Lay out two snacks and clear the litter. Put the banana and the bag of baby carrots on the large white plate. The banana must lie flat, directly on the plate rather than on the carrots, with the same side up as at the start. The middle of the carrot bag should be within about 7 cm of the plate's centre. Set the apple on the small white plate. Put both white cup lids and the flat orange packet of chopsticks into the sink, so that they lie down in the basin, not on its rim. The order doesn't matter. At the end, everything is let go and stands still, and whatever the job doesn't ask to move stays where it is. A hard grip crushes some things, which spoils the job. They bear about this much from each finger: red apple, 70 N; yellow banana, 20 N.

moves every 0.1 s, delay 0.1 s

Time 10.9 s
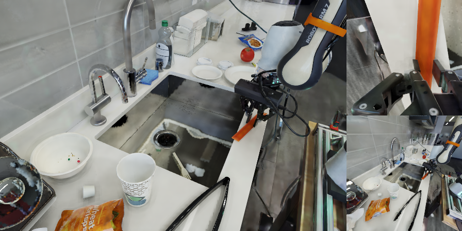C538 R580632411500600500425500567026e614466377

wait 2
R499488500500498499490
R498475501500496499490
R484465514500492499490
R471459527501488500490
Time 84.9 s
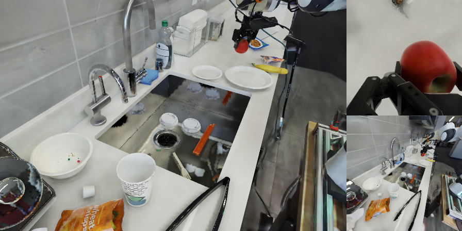C538 R596613553495599513409501458071e616521429

R474487462498493500490
R475493463499494500490
R475494464500494500490
R471493462501493501490
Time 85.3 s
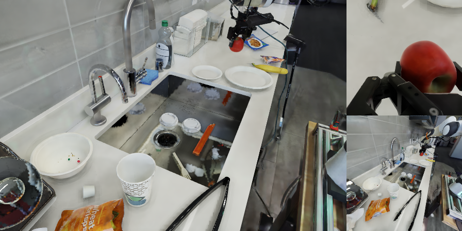C538 R587611544495599510412500452071e611511424

R475491468501494501490
R473490466501494501490
R472489465501494501490
R468490462501493501490
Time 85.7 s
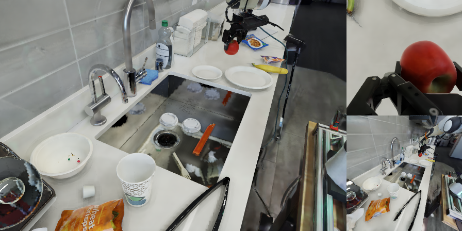C538 R577612535495599509415500447071e608504420

R474490468501495501490
R473490467501494501490
R472490467501494501490
R468490464502494501490
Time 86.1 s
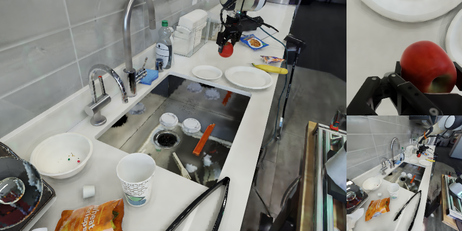C538 R570612527494599508418500443071e605500416

R474490470502495501490
R473490468502495501490
R472490467501495501490
R468491464501495501490
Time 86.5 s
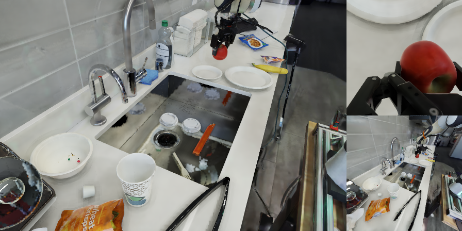C538 R561612519494599508422500438071e603496412

R474490471502496501490
R475500472502496501490
R479507475502497501490
R481512477
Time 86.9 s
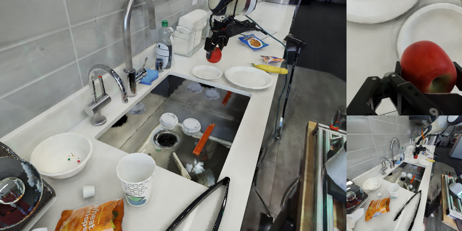C538 R553614511493599508426500433071e600494409

R486508483
R490509490
R493509495
R495511498
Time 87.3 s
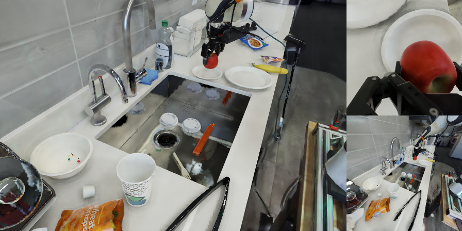C538 R550618506493600507427500431071e599494408

R495511500
R494510501
R494508501
R493506501
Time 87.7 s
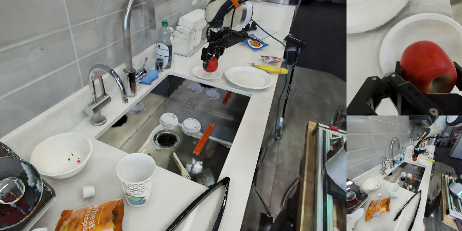C538 R550623505494600507427500431071e598496409

R493504502
R493504502
R493504502
R492502502
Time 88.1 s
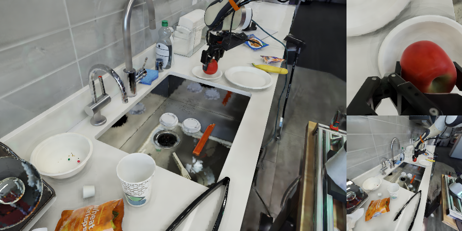C538 R551626505494600507427501431071e598497410

R492500502
R492497503
R492497503
R492497503
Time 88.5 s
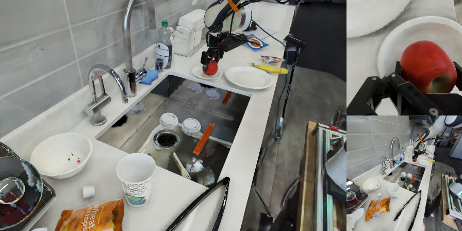C538 R550626505494600508427501431071e597497410

R494497502
R496498502501500501518
R499498501500500501518
R501499501500500501518
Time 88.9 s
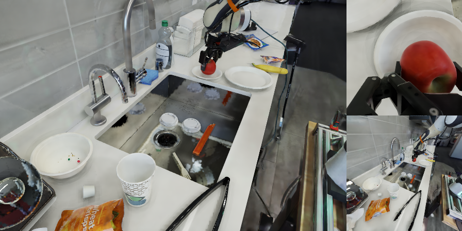C538 R548626505492599509426500432074e597497410

R502499501500500500512
hold
hold
hold
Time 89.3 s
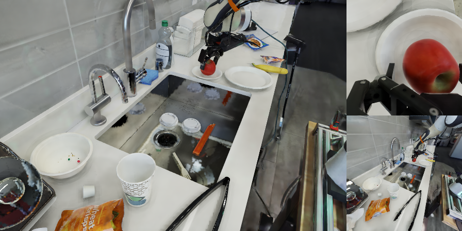C538 R548626506492599509426500432089e598497410

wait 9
R500487499
R500474499
R502451499
R505433498
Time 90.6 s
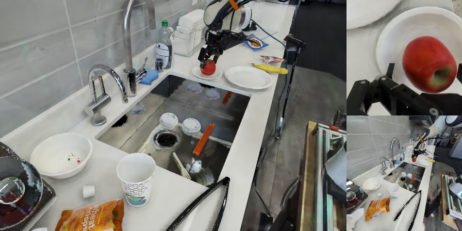C538 R548622506492599510427500432089e598496409

R520439500499499499500
R534452500498497498500
R544469501498495498500
R551489501498493498492
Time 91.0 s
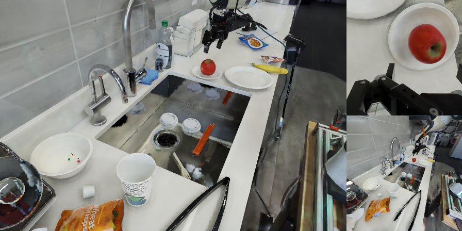C538 R552604508492599509427501432089e603488405

R553501501498492498492
R553506500498492498494
R540506498498493498500
R538505499498493499500
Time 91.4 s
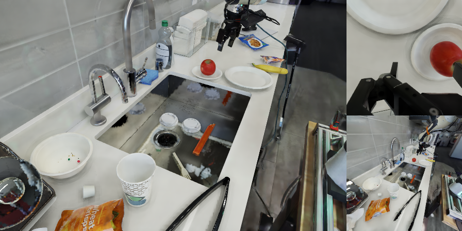C538 R567603511494600508430501428080e608485405

R539503499498492499500
R544503501498492499500
R537502500498493499500
R539502500498493499491
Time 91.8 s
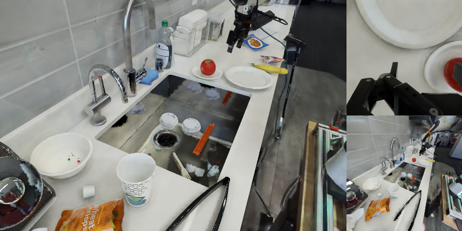C538 R579604513495600506434501425080e611485407

R540502500498492499491
R544503501498492499493
R536503500499493499500
R538503501499493499500
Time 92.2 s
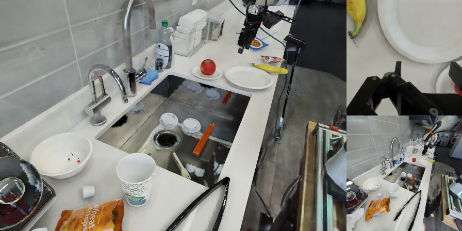C538 R591605515497600504438501421071e615485408

R539504502499492499500
R543505503498492499500
R536505502498493499500
R538506504498493499487
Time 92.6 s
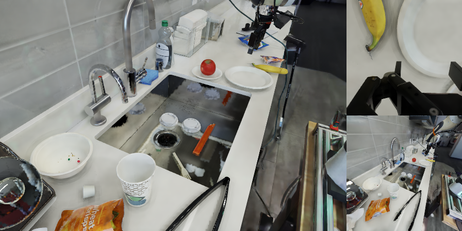C538 R603606516498600503442501418071e619485409

R539507506499492499487
R543508508499492499490
R536508508499493499500
R537511509498493499500
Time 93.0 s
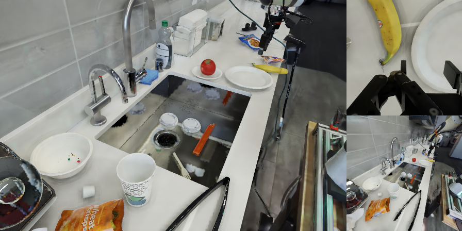C538 R615606517499600502446501416058e622485410

R536513511498492498500
R536515512498492498500
R529514512499493499500
R522518511499494499500
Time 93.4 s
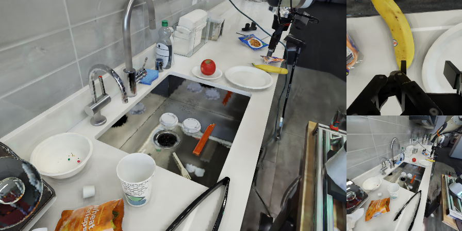C538 R627608518500600501451501413058e626487412

R516520510499495500500
R512521509500496500500
R510519509500496500500
R507518509501497500500
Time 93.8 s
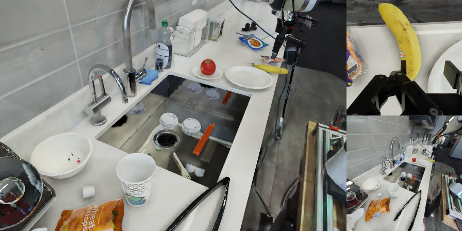C538 R631612519501600499453500412058e627489414

R505516510501497500500
R503516510502497500500
R503515511502497500500
R503515510502497500500
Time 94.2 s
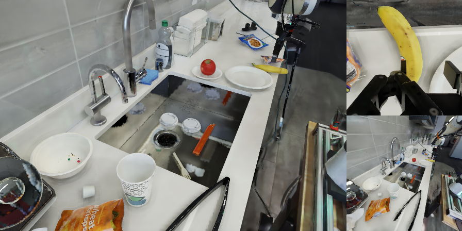C538 R632615519501600498453499412058e627491415

R502515510502498501500
R502513510
R502510510502498501500
R501508510502498501500
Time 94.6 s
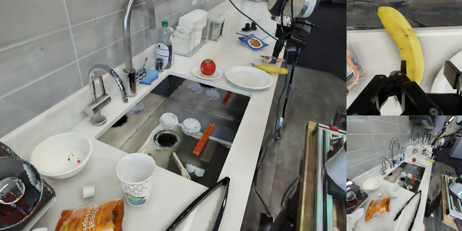C538 R632617519501600498453499412058e627492416

R501507510502498501500
R501506510502498501500
R501507510502498501500
R500507508
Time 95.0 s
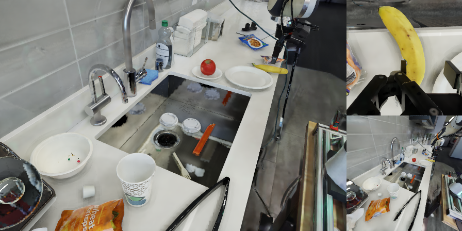C538 R632617519502600499454500411058e627492417

R500505506
R499503503
R499500502
hold
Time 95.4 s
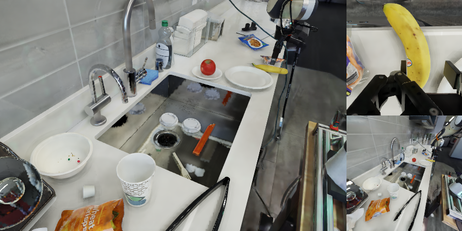C538 R632619521501600500455500411058e627494418

R499498499
R500498498
R500499498
R500499498
R500499498
R500499498
R500499498
R499499498
R499499498
R499499498
R499499498
R499499498
R499499498
R499499498
R500499498
R500499498
R501499498
R500499498
R502500499500497500512
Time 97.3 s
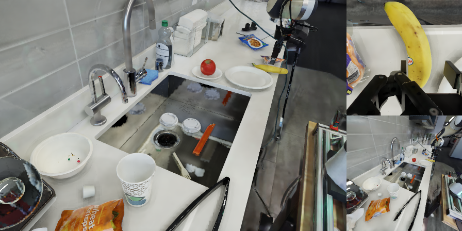C538 R632619522501600500455501411058e627494418

R504501501500494500512
R505502502500493500509
R506504503500492500500
R507506505500492500500
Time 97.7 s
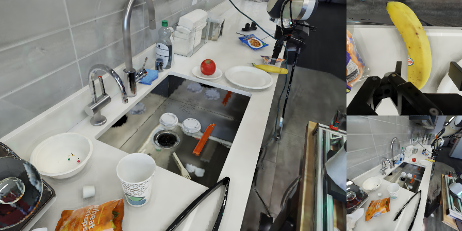C538 R633619522501600500460501408070e627494418

R507509505500494500500
R506511505500496500500
R505514505
R503516505
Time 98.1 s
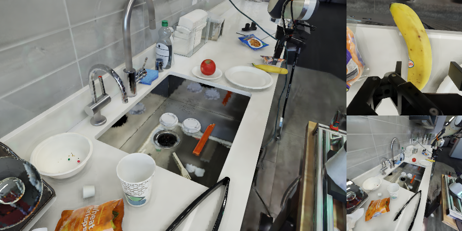C538 R634620521501600500464500407070e627495418

R503516506
R502516507
R502516508
R502516509
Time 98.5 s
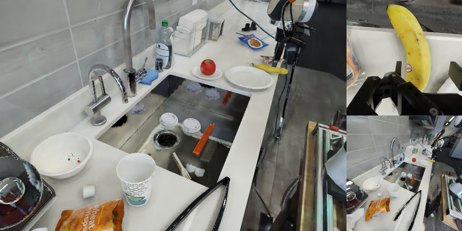C538 R634622520501600499464499407070e627496419

R502517509
R502517510
R501517510
R501517510
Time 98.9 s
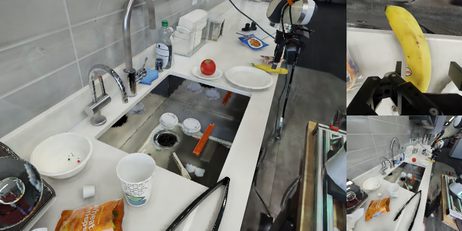C538 R635625520501600499464499407070e627497420

R501517510
R500517510
R500516510
R500516510
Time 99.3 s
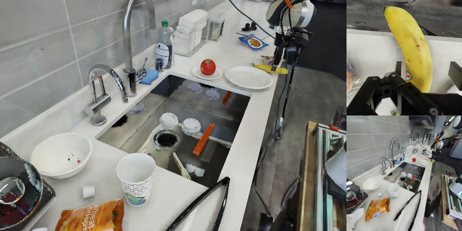C538 R635627520502600498464499407070e627498421

R500514511
R499511511
R499509511
R499508511
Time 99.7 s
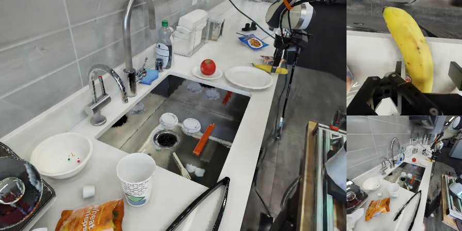C538 R635629519502600498464499407070e627499421

R499508511
R499508511
R500507510
R501506508
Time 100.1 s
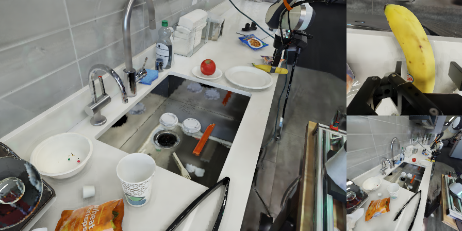C538 R635630521501600500465500406070e628499421

R501503506
R500501503
hold
hold
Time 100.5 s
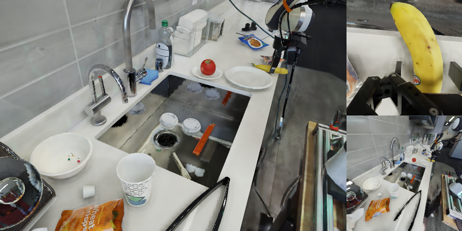C538 R635631522500600501465501406070e629501423

R500499499
R501499498
R501499498
R501499498
R501499498
R501499498
R501499498
R501499498
R501499498
R501499498
R501499498
R501499498
R501499498
R500499498499501500465
